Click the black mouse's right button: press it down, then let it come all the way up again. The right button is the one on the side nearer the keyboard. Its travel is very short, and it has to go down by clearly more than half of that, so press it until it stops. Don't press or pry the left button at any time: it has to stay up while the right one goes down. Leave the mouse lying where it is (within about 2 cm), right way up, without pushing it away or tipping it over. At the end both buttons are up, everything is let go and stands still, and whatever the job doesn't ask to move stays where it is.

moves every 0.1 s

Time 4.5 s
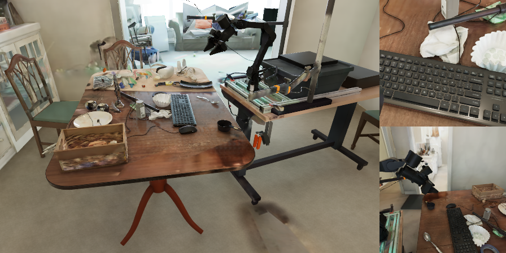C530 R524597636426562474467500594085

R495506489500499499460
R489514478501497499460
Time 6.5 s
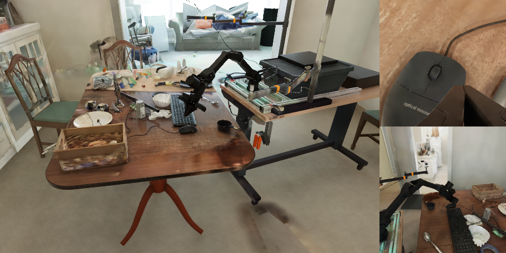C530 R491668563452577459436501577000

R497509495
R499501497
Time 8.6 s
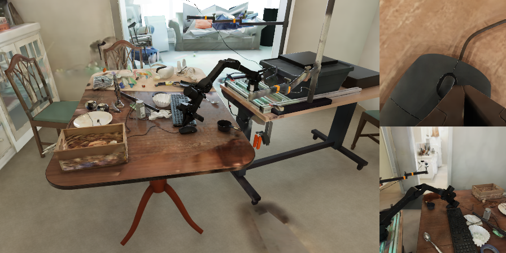C530 R488681558452577458435501576000

R500504500
R500505500
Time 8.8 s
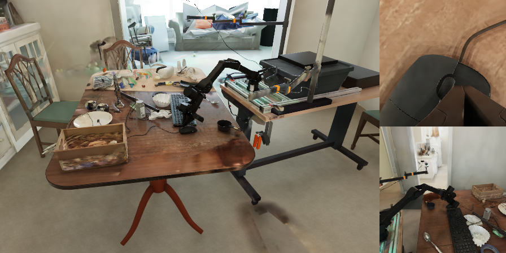C530 R488681557452577458435501576000

R500504500
R501503500
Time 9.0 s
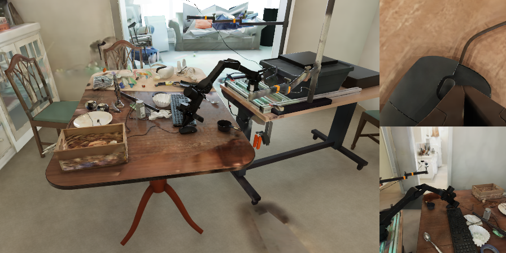C530 R487681557452577458435501576000

R501503500
R500503501
R501502500
hold
R501502500
hold
R499498499
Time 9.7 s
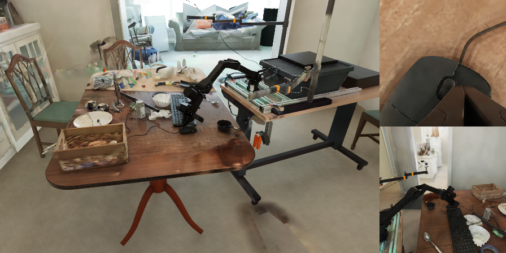C530 R487681557452577458435501576000

R498495498
R497487497
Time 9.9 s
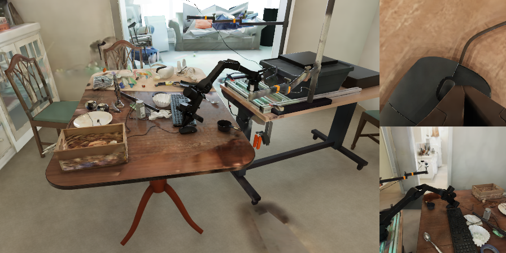C530 R487681557452578459435501576000

R496482498
R498470499
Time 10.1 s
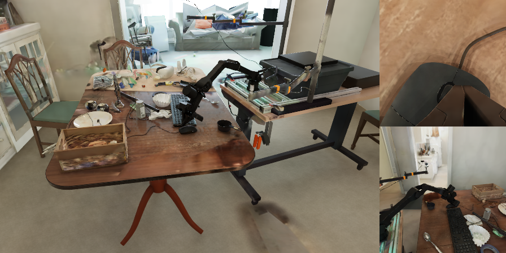C530 R487678557453578459435501576000

R500463501
R505459506500500501540
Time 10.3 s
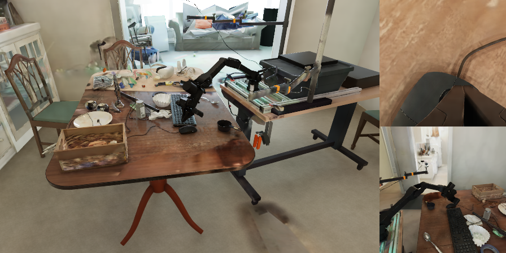C530 R487671557453578459435501576004

R510457510500500501540
R515464515500500501540
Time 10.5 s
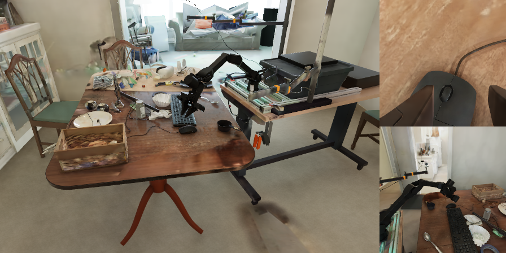C530 R490663559453578459435501576038

R518469516499500501540
R515480513499500501539
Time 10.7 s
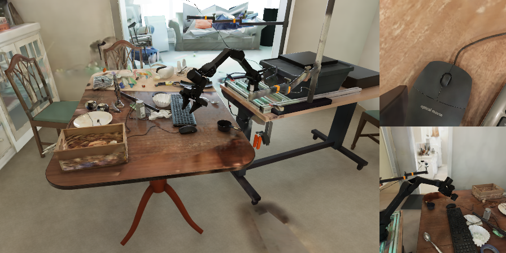C530 R493658562452578459435501576069

R510485510499500501528
R504491505500500501506
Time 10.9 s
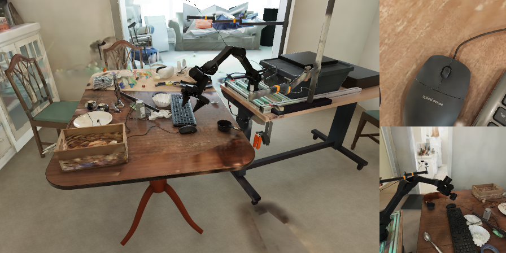C530 R495656564452577459435501576087

R501494501
R499497500
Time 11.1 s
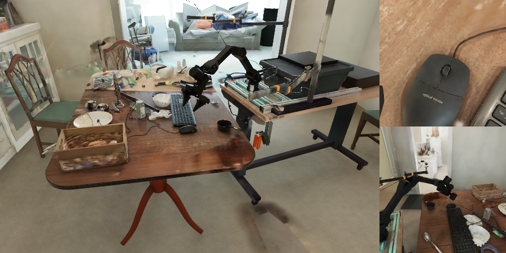C530 R495656564452578459435500576085

R499496500
R499497500
R499497500
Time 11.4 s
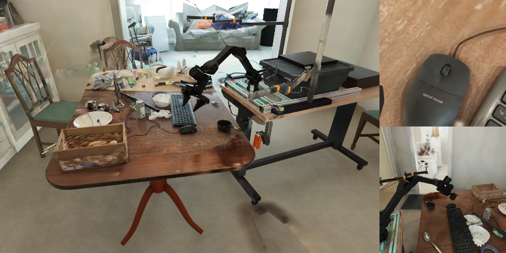C530 R495656564452578459435500576085

R499496500
R500498500
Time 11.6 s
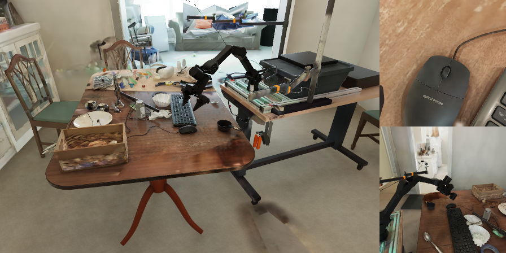C530 R495655564452577459435500576085

hold
hold
